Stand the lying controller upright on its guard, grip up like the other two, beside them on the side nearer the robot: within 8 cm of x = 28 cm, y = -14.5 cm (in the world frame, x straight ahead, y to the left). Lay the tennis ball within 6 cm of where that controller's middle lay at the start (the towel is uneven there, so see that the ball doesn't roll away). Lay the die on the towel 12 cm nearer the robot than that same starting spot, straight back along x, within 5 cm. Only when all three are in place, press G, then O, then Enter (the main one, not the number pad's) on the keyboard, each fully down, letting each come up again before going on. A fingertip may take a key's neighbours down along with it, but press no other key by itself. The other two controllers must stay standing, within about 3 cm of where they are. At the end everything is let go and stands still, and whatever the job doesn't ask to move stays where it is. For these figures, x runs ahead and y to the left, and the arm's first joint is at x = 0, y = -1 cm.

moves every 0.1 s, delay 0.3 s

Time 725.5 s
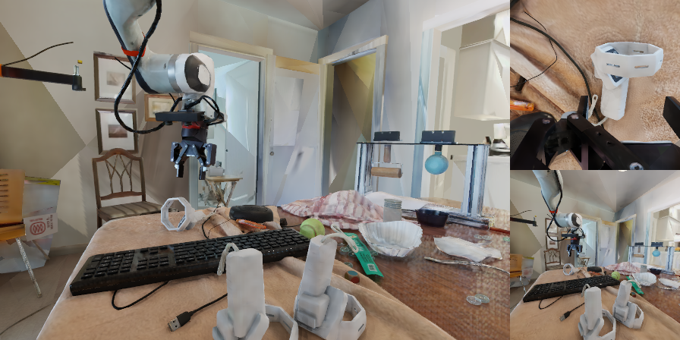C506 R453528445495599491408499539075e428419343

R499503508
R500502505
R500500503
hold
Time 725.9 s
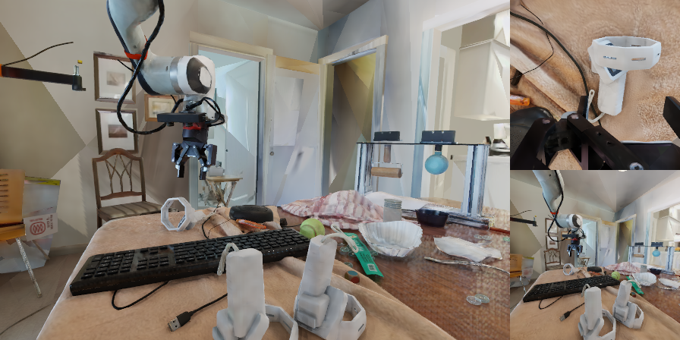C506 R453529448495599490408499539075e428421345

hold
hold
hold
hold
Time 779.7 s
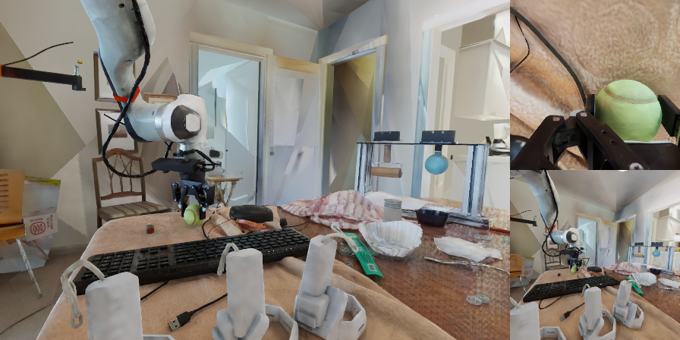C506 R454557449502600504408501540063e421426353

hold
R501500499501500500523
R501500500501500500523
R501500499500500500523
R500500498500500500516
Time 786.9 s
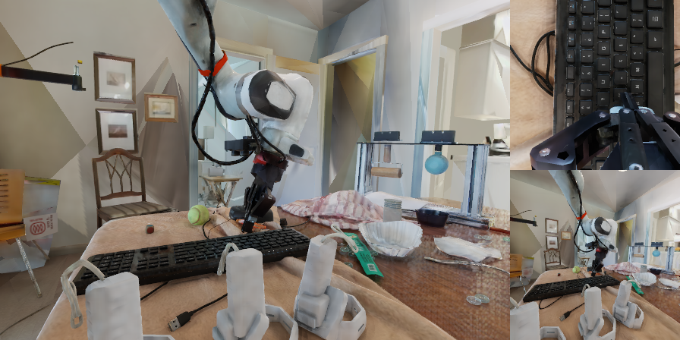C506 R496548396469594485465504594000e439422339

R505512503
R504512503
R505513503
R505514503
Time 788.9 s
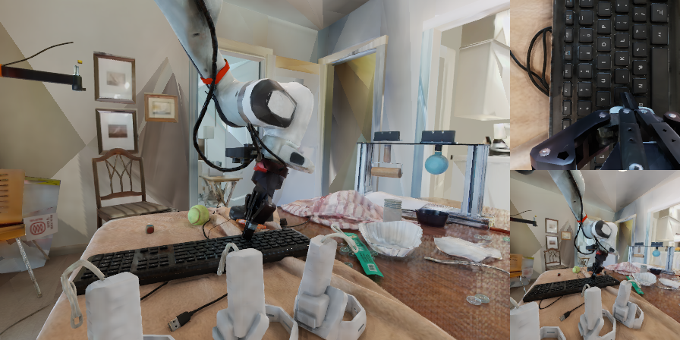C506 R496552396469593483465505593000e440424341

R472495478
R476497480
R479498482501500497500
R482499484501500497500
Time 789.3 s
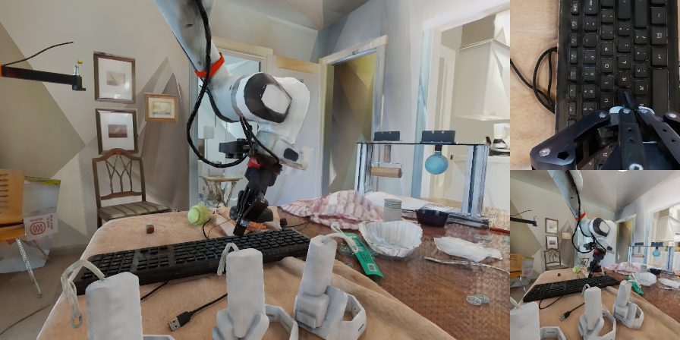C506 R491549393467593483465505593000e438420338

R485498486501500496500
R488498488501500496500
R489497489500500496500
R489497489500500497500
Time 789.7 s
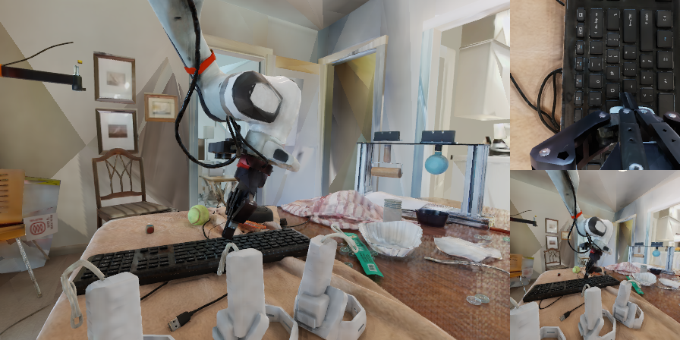C506 R485550389466592483465504593000e435417336

R490498489500500497500
R492498490500500496500
R495498492500501496500
R496497493501500496500
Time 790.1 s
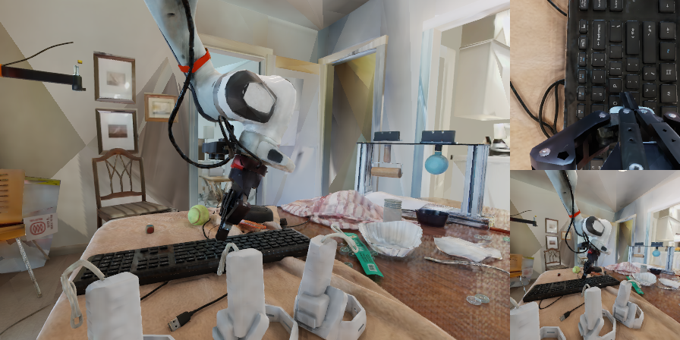C506 R482550387466592483464504593000e434415335

R498497494500500496500
R498497495500500496500
R498497495500500496500
R498497496500501497500
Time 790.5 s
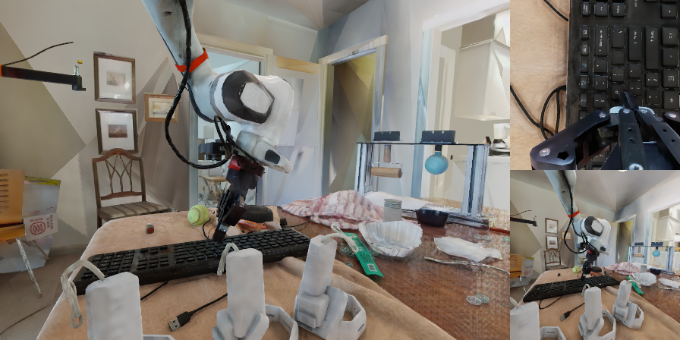C506 R481550386466592483464504593000e434415334

R498497496
R499498498
hold
hold
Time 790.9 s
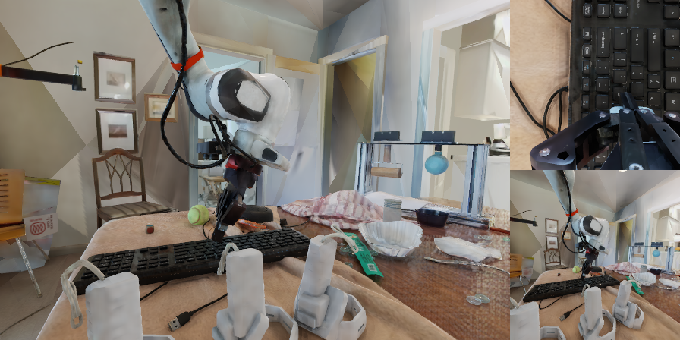C506 R481550385468593483465505593000e433414333

hold
R502501501
R502501501
R502501501
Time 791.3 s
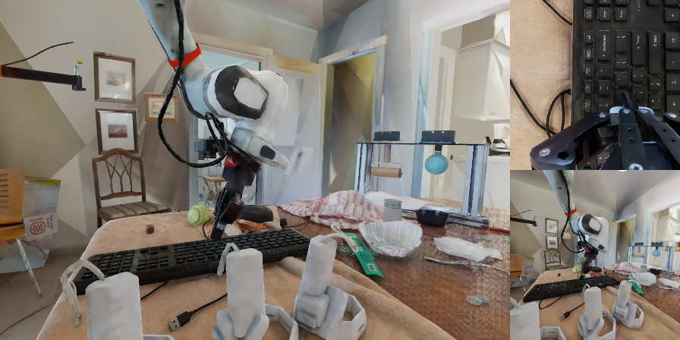C506 R481549385469594483465505594000e432413332

hold
hold
hold
hold
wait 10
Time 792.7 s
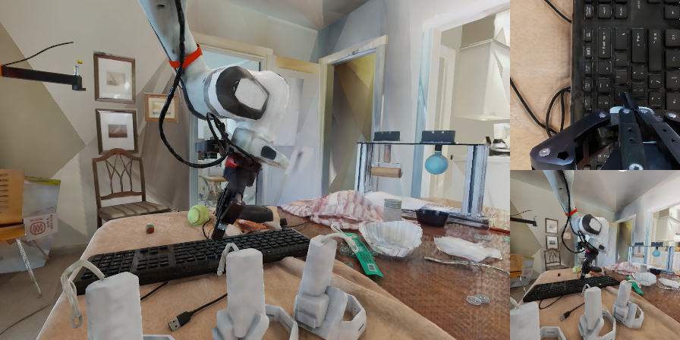C506 R481549385469594483465505594000e432413332

hold
R499502499501499500500
R499505499
R499508499502499499500
R500510499503499499500
R500512500503499499500
R499513500503499499500
R498512500
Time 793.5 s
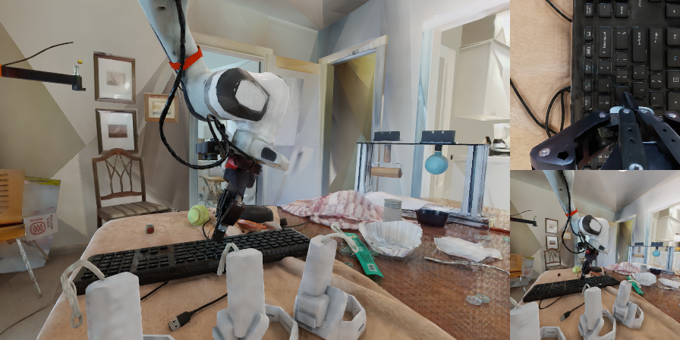C506 R481550385469594483465506594000e433414333

R497512500
R497512500503500500500
R496512500503500500500
R496515501503500500500
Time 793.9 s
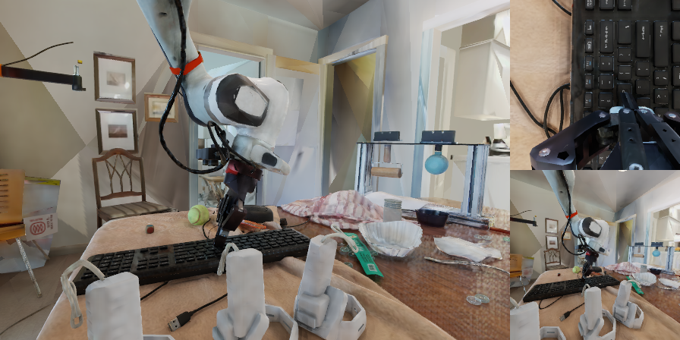C506 R482553385470594483465506594000e433414334

R496518501503500500500
R496520501503500500500
R500500500500500500500
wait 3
R500497500
R500493500
R494488499
R488484498
R474485496
R465488494
R464490492
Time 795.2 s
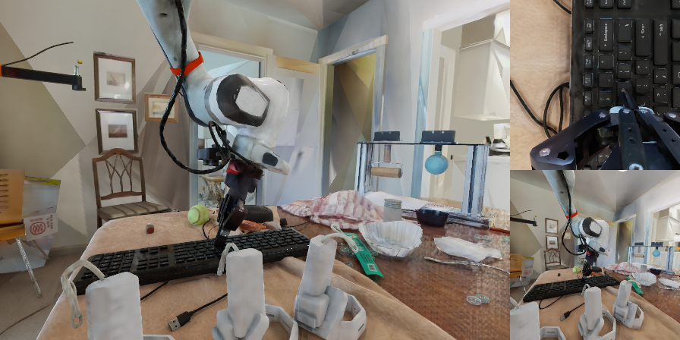C506 R482552385470594483465506593000e433414334

R466493491
R471495491
R475497492
R478497493
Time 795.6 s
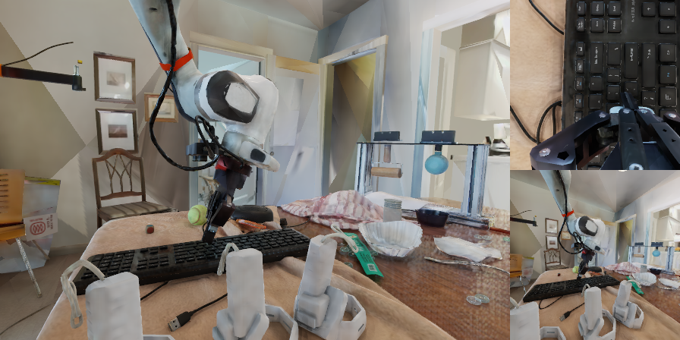C506 R474550385469593481464507593000e430412333

R480497495502501498500
R482496496503501498500
R483496497503501499500
R483496497503501499500
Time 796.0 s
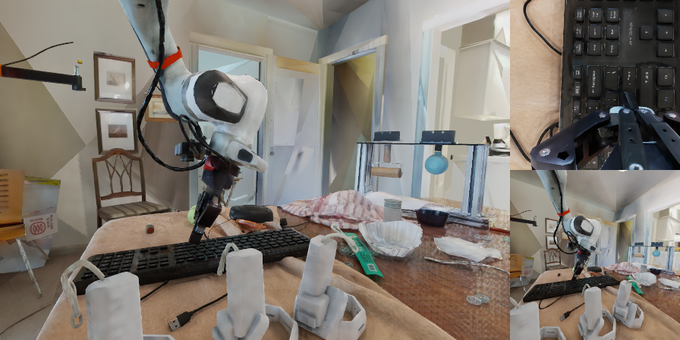C506 R469551384469593480464508593000e428410331

R483496497503501499500
R485496498503501499500
R488496499503502499500
R491495499503502499500
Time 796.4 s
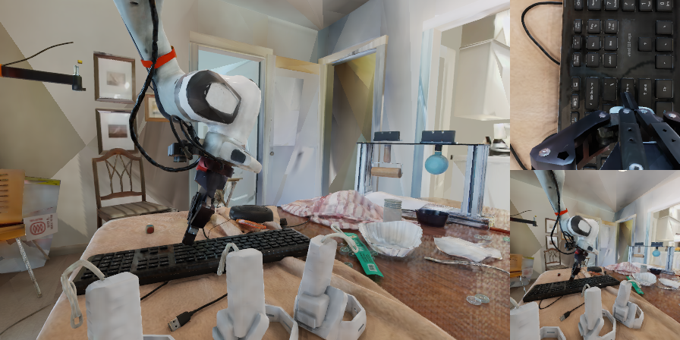C506 R466551383469593480464508593000e427410330

R492495499503502499500
R492495500503502499500
R492495500503502499500
R493495499
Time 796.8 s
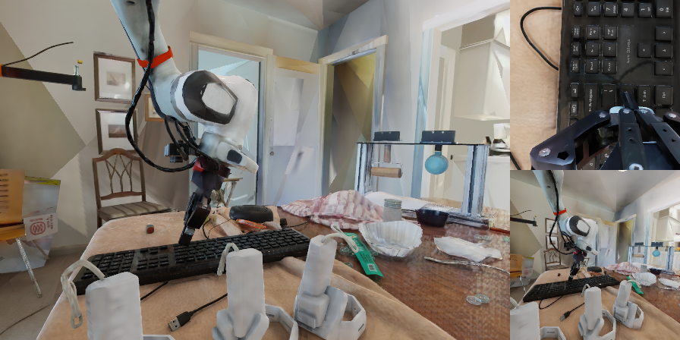C506 R465551383469593480464508593000e426409330

R495496499
R498498499
hold
hold
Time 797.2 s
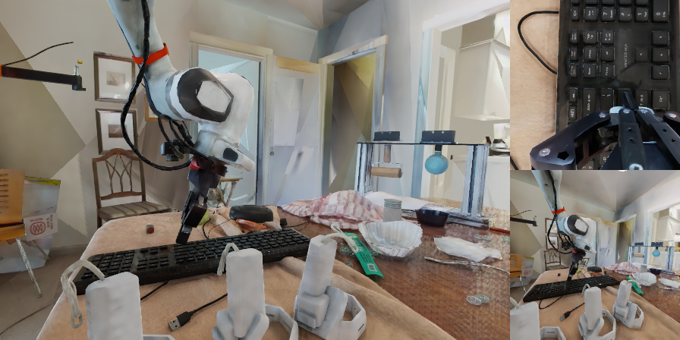C506 R463551383470594482465507593000e425408328

R502502501
R501502501
R501502502
R501502502
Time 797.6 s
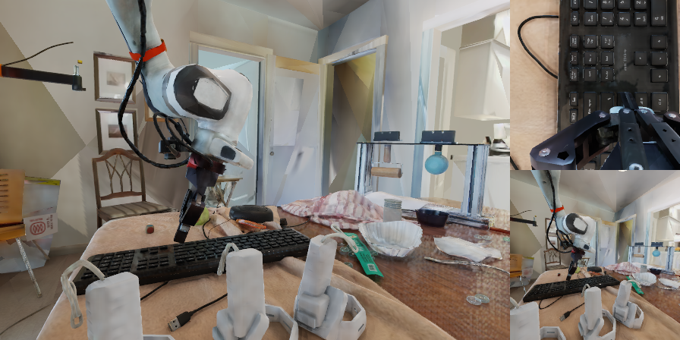C506 R463550382470594483466506594000e425407327

R501502501
R501502501
R501502501
R501502501
R501502501
R501501501
R502501501
R502501502
R502500502
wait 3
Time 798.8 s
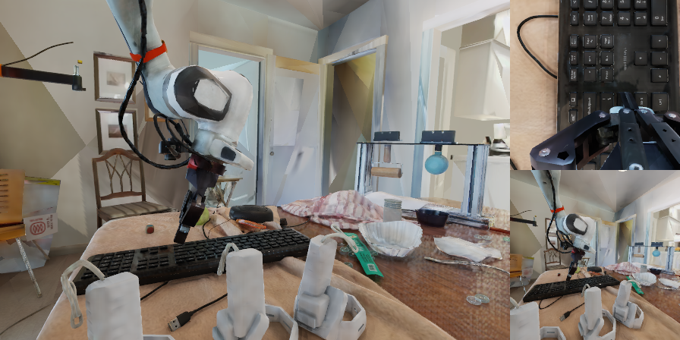C506 R463550383470594483466506594000e425407327

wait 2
R498502499
R497504499
R496507499501499500500
R496508500502499500500
R496510500
R496511499
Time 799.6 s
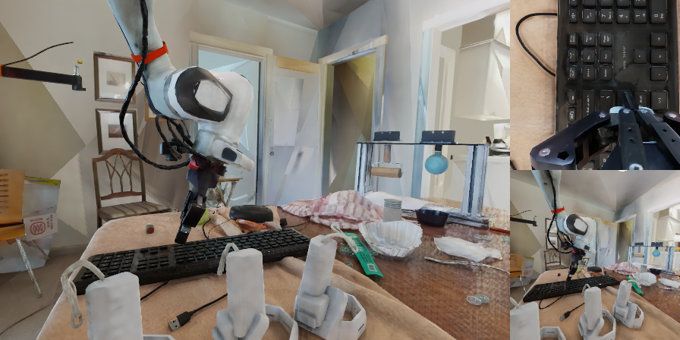C506 R463551383470594483465506594000e425408328

R497510498
R497511497
R497511497
R497510497
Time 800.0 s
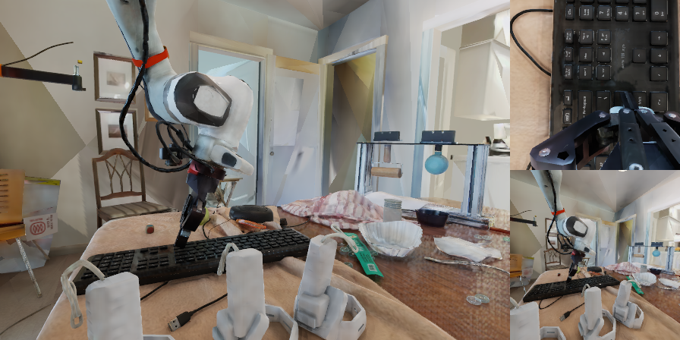C506 R463553384470594484465504593000e426409329

R500500500
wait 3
R500493500
R500486500
R500467500501500498540
R499448499501500497540
R498428496503500493540
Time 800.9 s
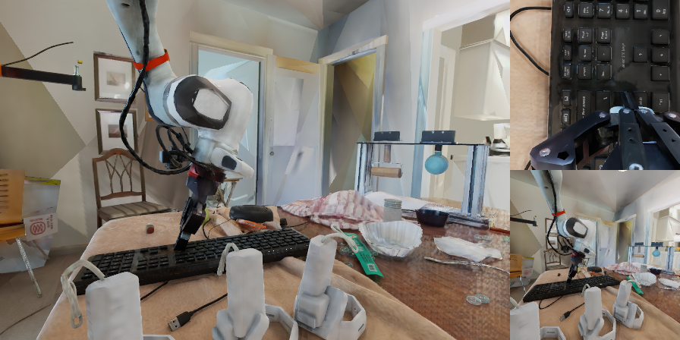C506 R463554384470594484464504593000e425408328

R497416494504501488540
R494412491506502485540
R490414487506502484540
R487431484505502487540
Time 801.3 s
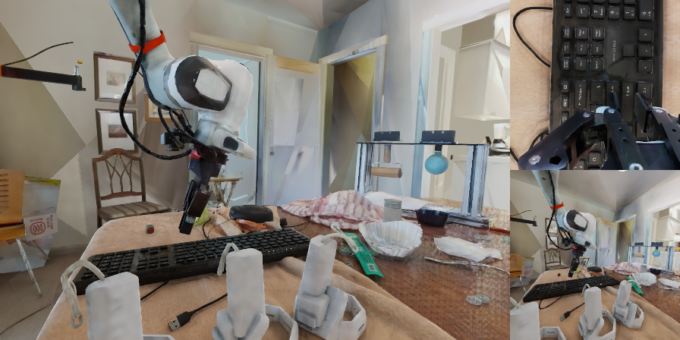C506 R465543387474596488464502593027e422405322

R487448483504502490537
R488471483501502494529
R490488485499501497519
R492497487498501499510
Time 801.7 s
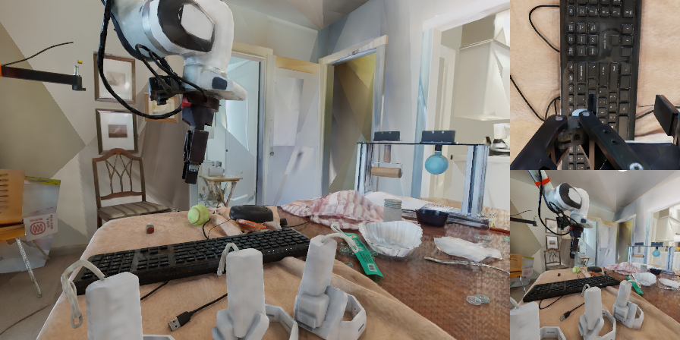C506 R466519388488599495465500593064e413398305

R493500490
R494500491
R495499492
R495498493
